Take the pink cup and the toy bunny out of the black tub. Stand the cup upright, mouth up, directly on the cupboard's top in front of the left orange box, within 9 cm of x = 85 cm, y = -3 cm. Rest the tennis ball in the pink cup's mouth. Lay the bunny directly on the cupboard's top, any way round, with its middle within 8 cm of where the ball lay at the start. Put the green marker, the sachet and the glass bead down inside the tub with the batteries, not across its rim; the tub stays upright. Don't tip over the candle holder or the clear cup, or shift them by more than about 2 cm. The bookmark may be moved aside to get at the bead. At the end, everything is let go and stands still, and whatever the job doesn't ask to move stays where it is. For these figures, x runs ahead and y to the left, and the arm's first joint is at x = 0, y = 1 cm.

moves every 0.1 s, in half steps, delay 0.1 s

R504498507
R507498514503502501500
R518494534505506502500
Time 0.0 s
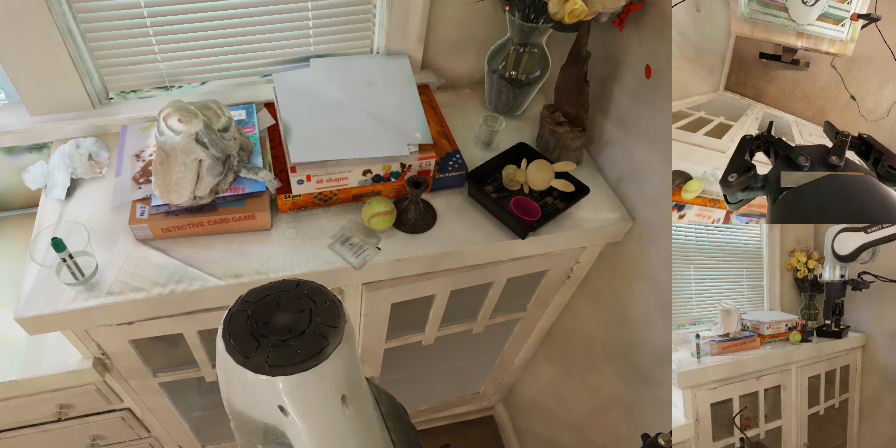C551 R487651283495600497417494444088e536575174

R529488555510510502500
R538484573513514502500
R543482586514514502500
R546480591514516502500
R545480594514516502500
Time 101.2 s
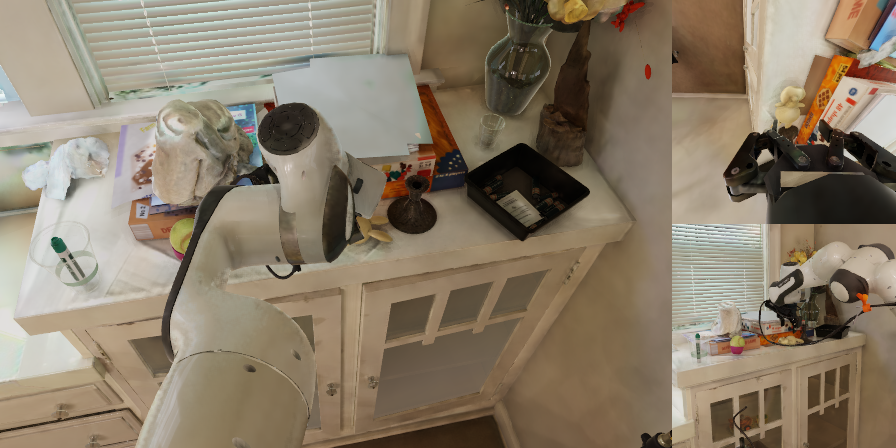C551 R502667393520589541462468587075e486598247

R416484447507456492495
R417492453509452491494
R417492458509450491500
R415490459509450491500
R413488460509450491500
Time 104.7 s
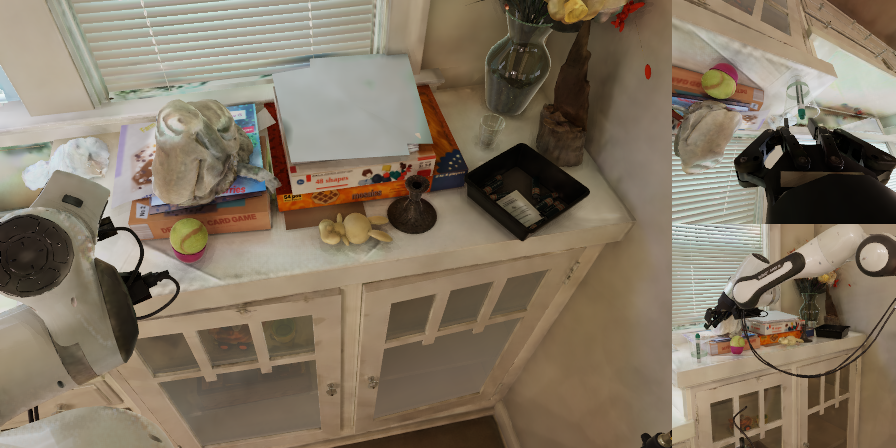C551 R399651365461572557416497446040e487587232

R474490498505486497500
R476490497505486497495
R476490497505486497495
R480490497504488498500
R483490498504490498500
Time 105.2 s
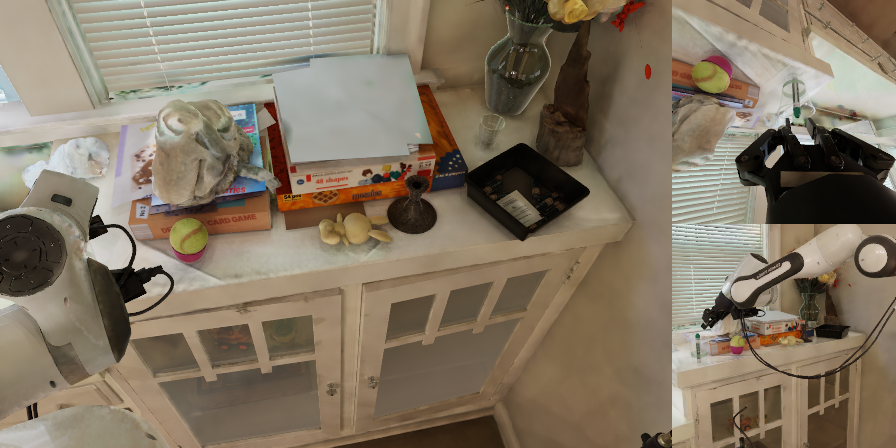C551 R396650364459571557418499442035e486587233

R487490498504492498500
R487492498504492498500
R489492497502492499500
R489492497502492499500
R490492498502494499500
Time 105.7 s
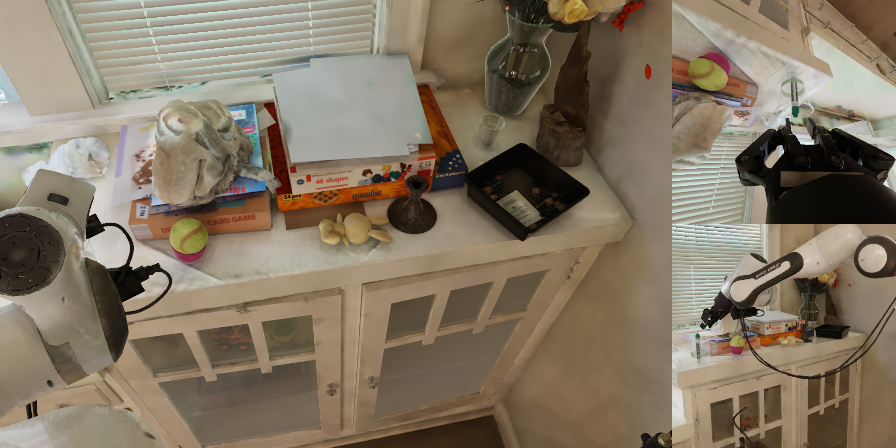C551 R395650364458571556419499441035e486588233

R495494498
hold
hold
hold
hold
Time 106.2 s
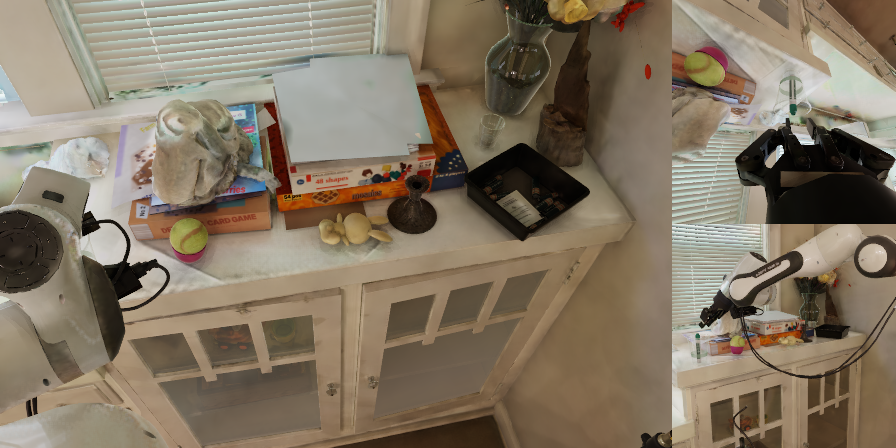C551 R394649364457571556421500439035e486588234

hold
R497508504
R496514509
R489526517
R483536527
R478540532
R476540535
R474534536
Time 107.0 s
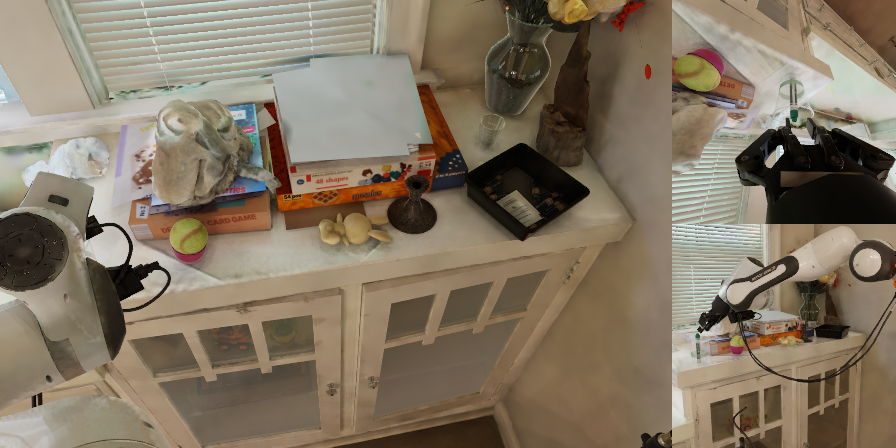C551 R392655366457572555421500439035e484591236

R474528536
R476522533
R479518529
R482512525
R483508520
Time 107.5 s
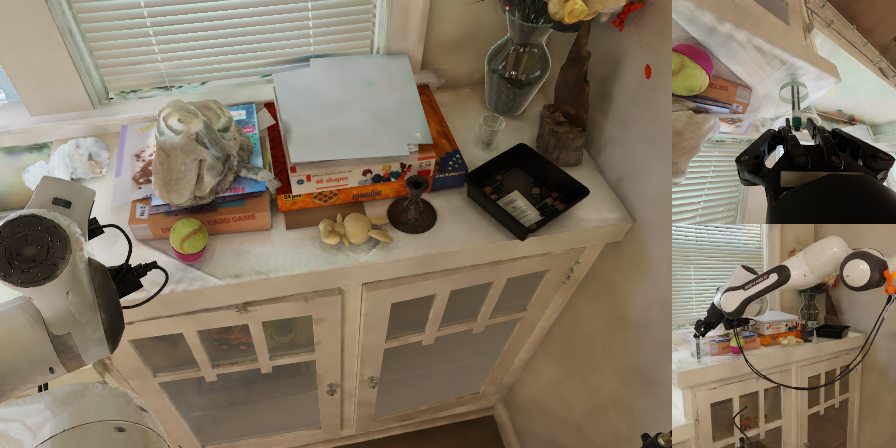C551 R389661371458572555421500439035e480596241

R486504516
R489502513
R493500508
R495498507
R496496505
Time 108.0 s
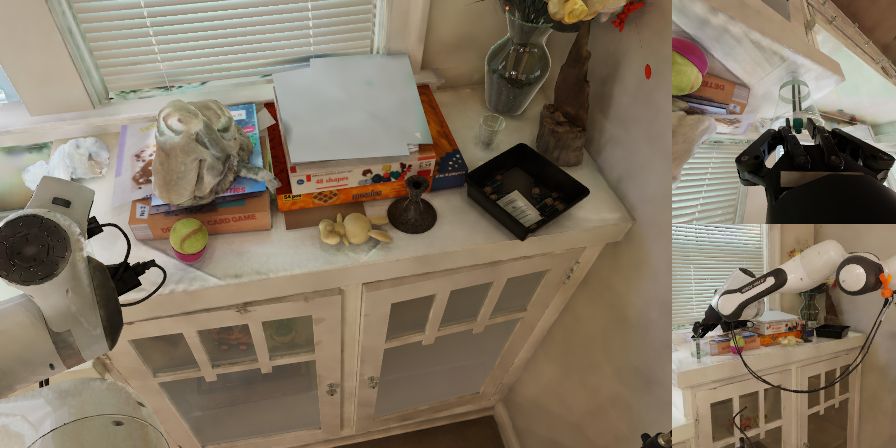C551 R388663373458572555421500439035e479599243

R496496505
R497496504
R497498504
R497498504503500501465
R499498503503500501465
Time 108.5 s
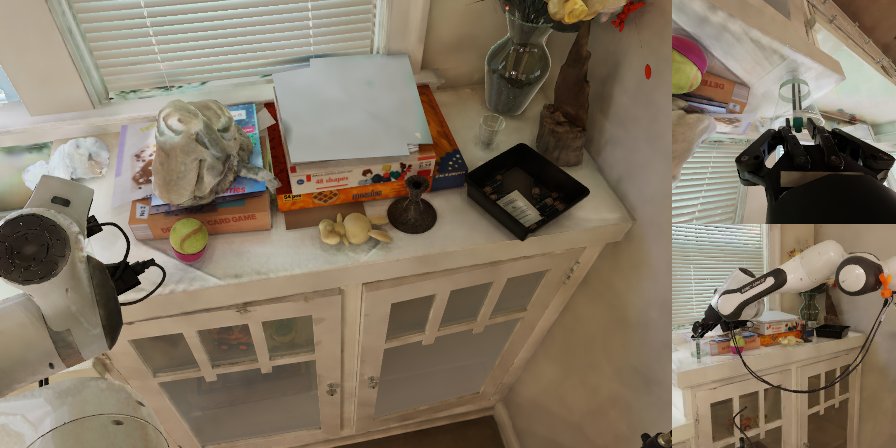C551 R387662373457572555421500439034e479599243

R499498503503500501468
R499498503503500501477
R499498503503500501481
R500498500500500500481
R500500500500500500481
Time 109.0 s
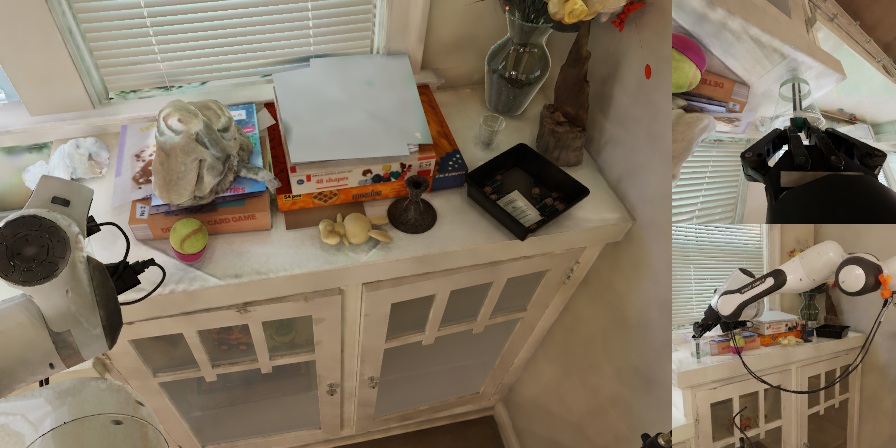C551 R387662373457571556421500439019e479599243

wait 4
R502492499
R502486499
R503466496
R505450493
R510426488
R516406483
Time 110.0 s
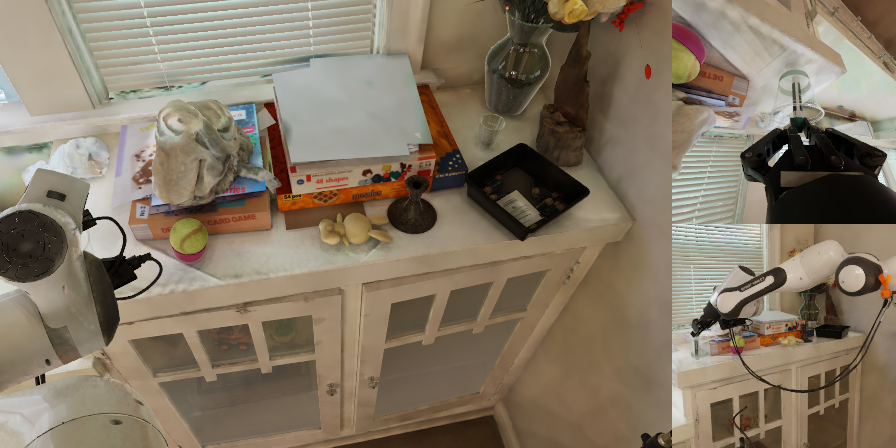C551 R386658374456569557421500439019e479599243

R520396478495500496490
R523392474495502494490
R525404474493502495490
R523418474492504493490
R522438477492504493490
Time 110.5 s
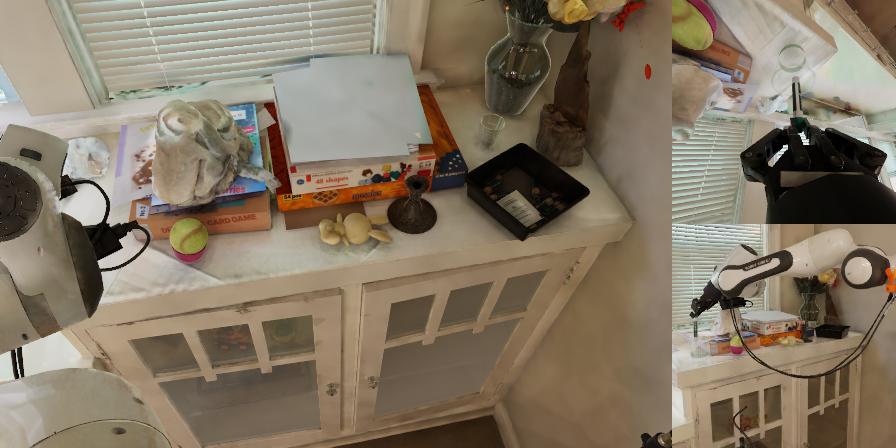C551 R386638373454568557422500437019e482595240

R521452480493506495490
R518470484493506495490
R517482484493506495490
R517492484493506495490
R518498486495506494490
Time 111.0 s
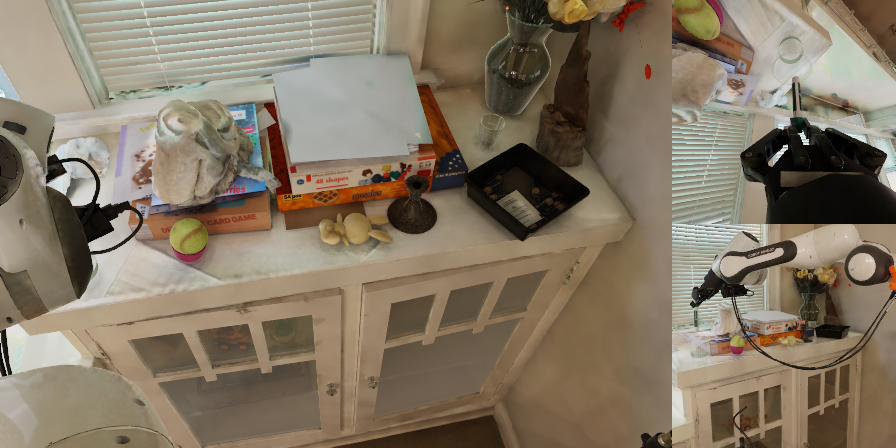C551 R387629372454568557422500437019e484593239

R518502486494506492490
R518502486493506495490
R517502484493506495490
R515500485493506495490
R513498486495506496490
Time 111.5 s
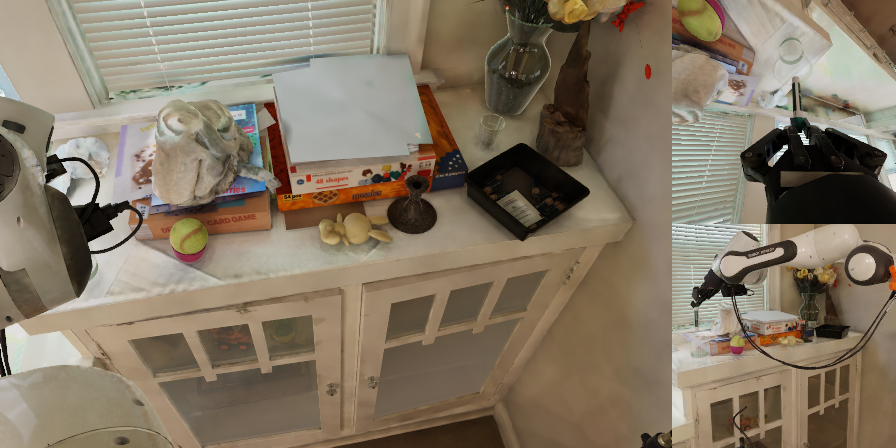C551 R388630372455569556422500438019e484592239

R510498488496504497490
R507500492
R504504495
R504506498
R502506499
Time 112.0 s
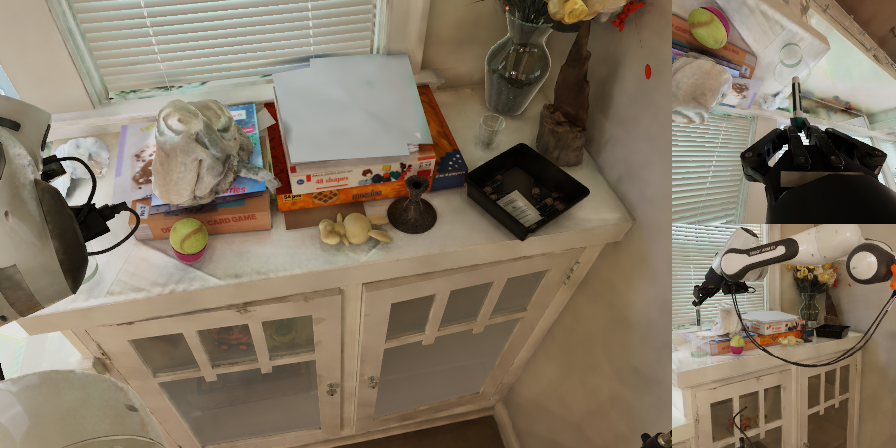C551 R389629371457571556420500439019e484592238

R502504499
hold
hold
hold
hold
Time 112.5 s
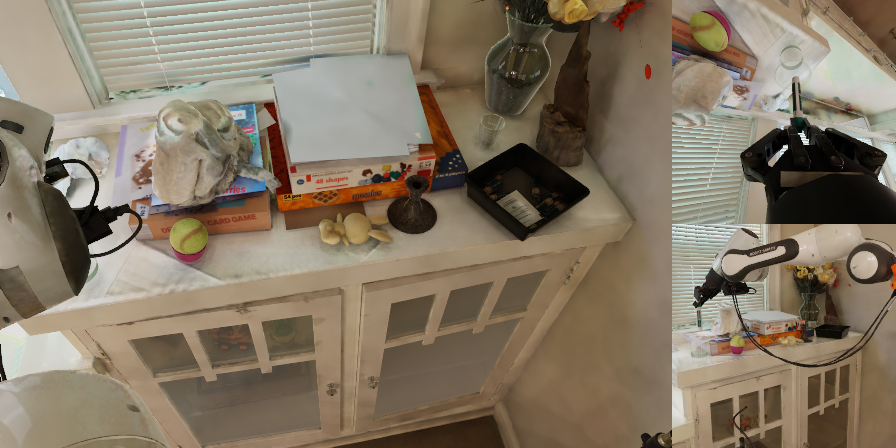C551 R390630370458571556420500440019e484591238

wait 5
R506500503502496499490
R514502506503494496490
R539504509503488492490
R562506515502484487490
R581506516502480483490
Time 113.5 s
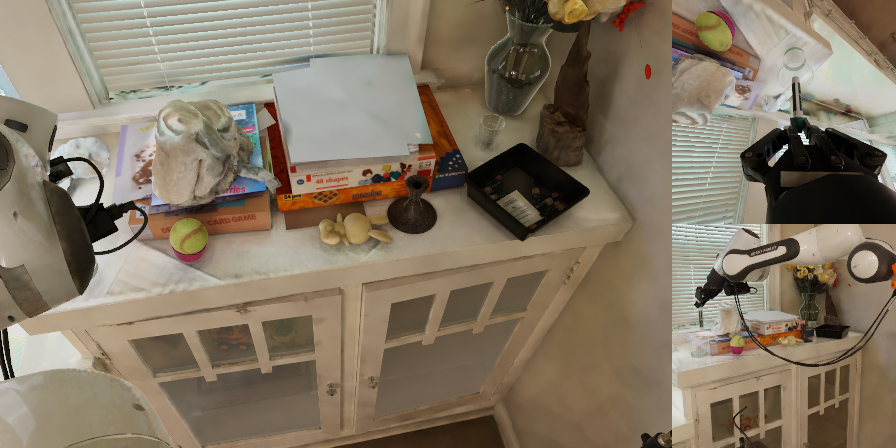C551 R392630371458572556422503438019e486591238

R591508513501476481490
R592510508499474480490
R592512504498472479490
R590512503498472479490
R589512501497472481490
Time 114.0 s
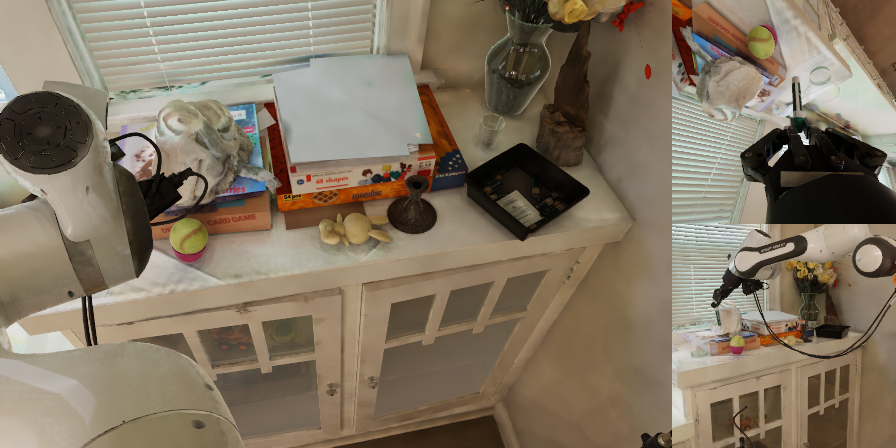C551 R410632376462575554431515429019e492588238

R587512502497472481490
R587512502497470481490
R586510505497470481490
R586510505497472481490
R584510505497472481490
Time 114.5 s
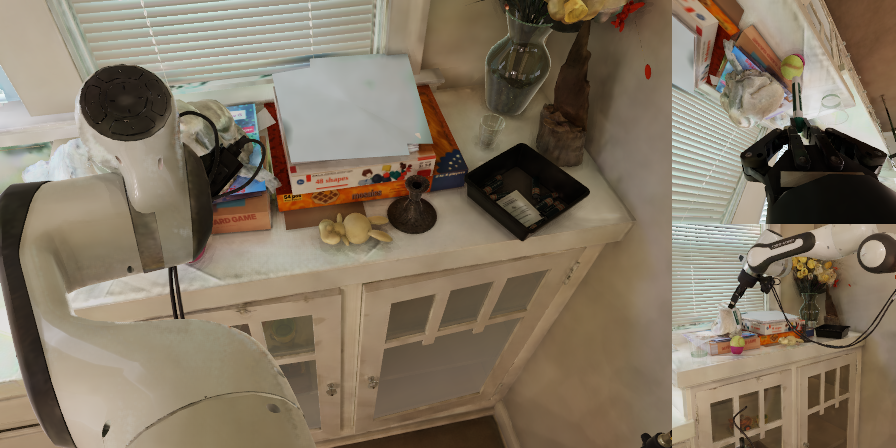C551 R428634379465580549445525420019e498585239

R584510505498472483490
R582510506498472483490
R585510507500472482490
R583508508500472482490
R583508508498470483490
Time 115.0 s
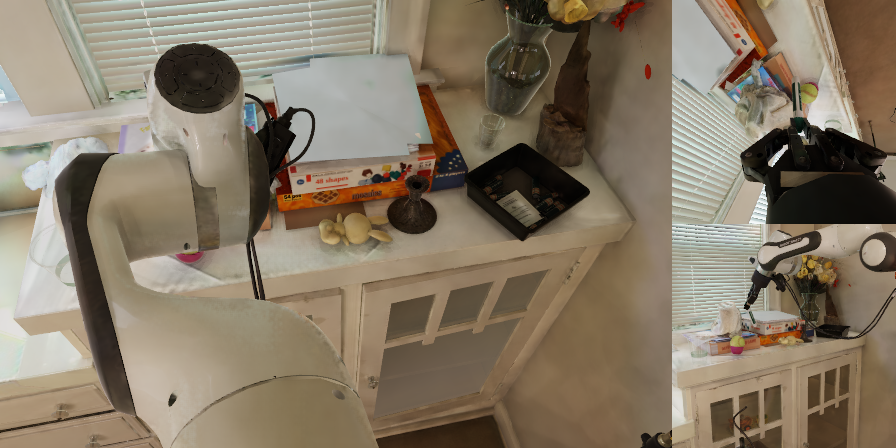C551 R446636383470584546461533414019e503584239

R583508508498470483490
R584506510498472483490
R583504513500472482490
R582504514500472482490
R583502515500472482490
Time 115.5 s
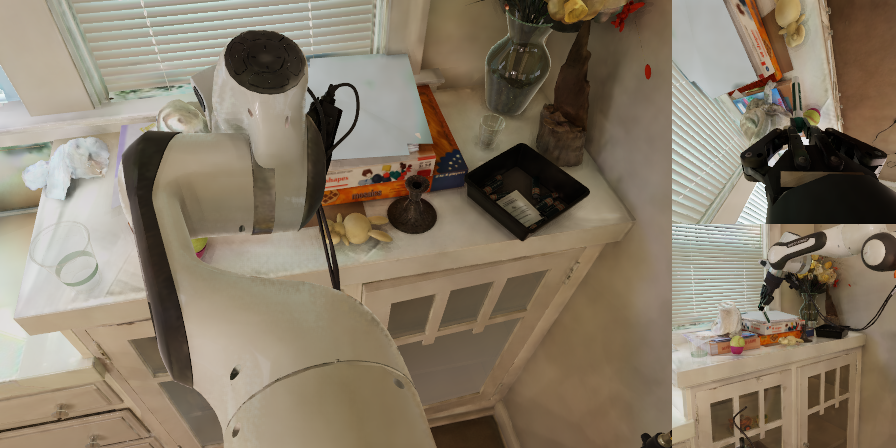C551 R464639385475587542480538410019e507584241

R584502517500472482490
R587502520500472479490
R586502522500472479490
R587504524500474479490
R587504529500474479490
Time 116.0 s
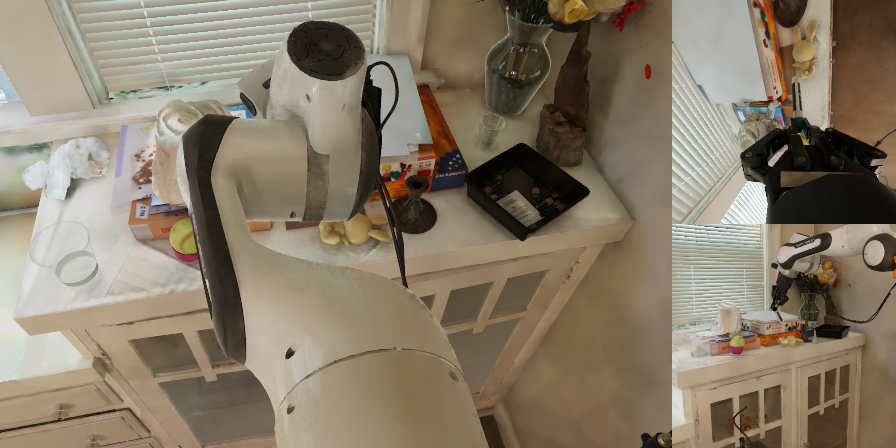C551 R481640387480589540499541409019e511584242

R588506530502474478490
R590508534501474477490
R588512535500474478490
R589512537500474478490
R590512538500474479490
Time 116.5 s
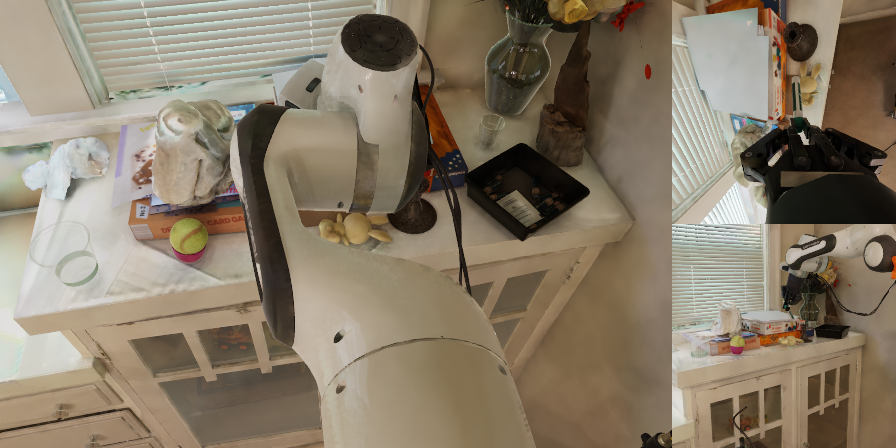C551 R498642389487591539518541411019e514585243

R592512538502474478490
R592512538502474478490
R592512538501474477490
R591512540501474477490
R591514540502474478490
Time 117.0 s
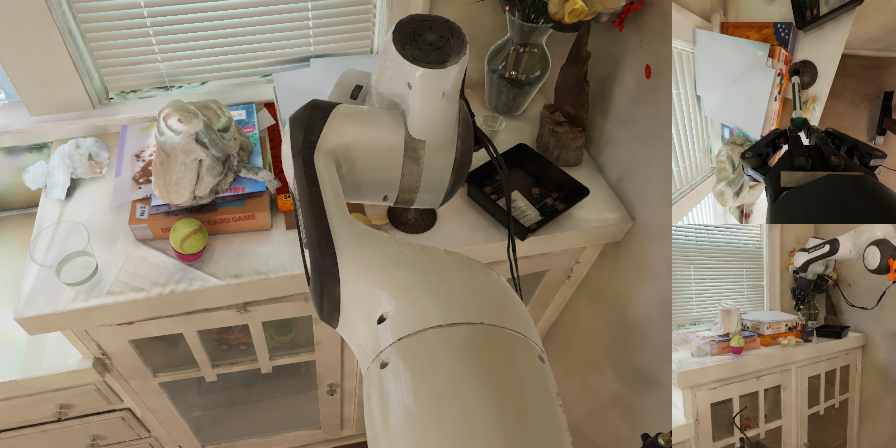C551 R516644393494592540537539416019e518587246

R592518542502474478490
R594520541502474478490
R593522544504474478490
R592524546504474478490
R591524549507474478490
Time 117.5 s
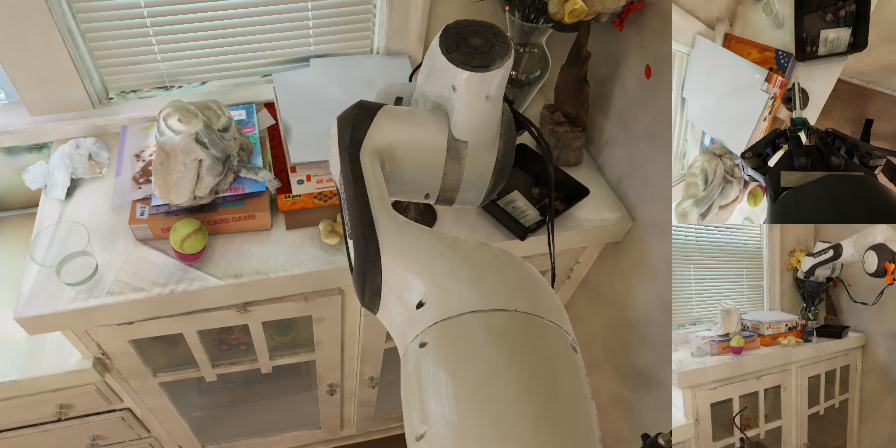C551 R533648395500592539554533423019e521589250

R591526549507474478490
R591530549507474478490
R590532547507474478490
R590534547507474478490
R589534548507474478490
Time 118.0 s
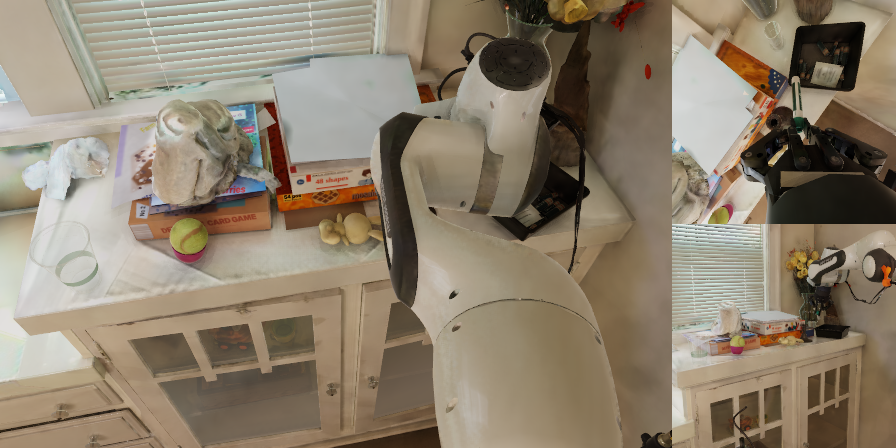C551 R550653399507591541569525433019e525592253

R589536548507474478490
R589536548508474480490
R588538547508474480490
R589538546508474480490
R587538545508474480490e560548532
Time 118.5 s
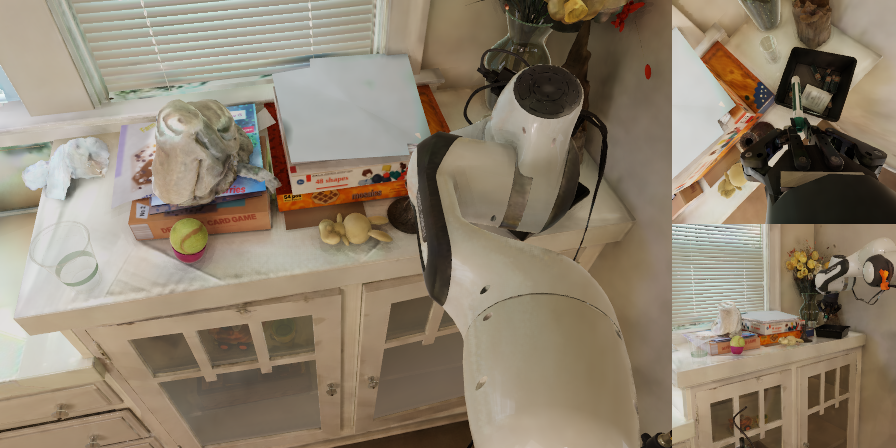C551 R566660402513589545582516445019e530596257

R582538545506476481490e568550530
R575540544507478483490
R571542542508478485490
R560546536508484489490
R549548533506490495490
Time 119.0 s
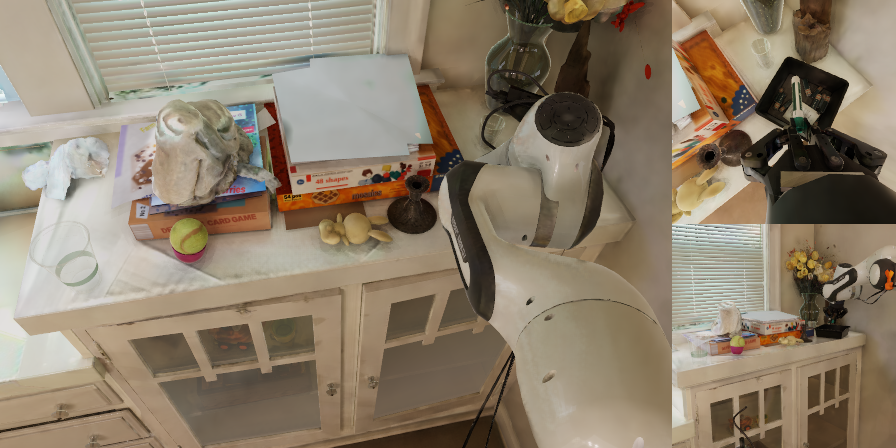C551 R579668405518586548590505458019e539601259

R536536531506494499490
R527532529505496502490e542542516
R521530527505498502490e543540513
R522524525506500503490
R526524523507504505490
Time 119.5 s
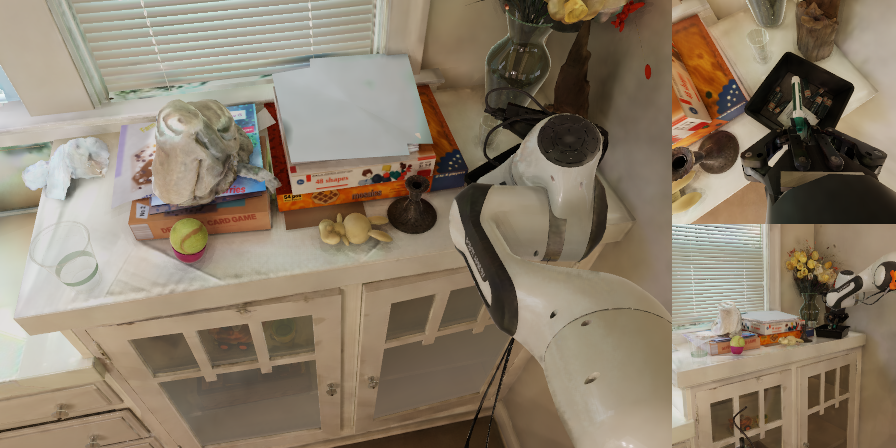C551 R582675407518585549593502463019e546605260

R525524521505506506490
R520524521505506506490
R517518520505506506490e536534508
R519516519507506505490e539534506
R523518517505506506490
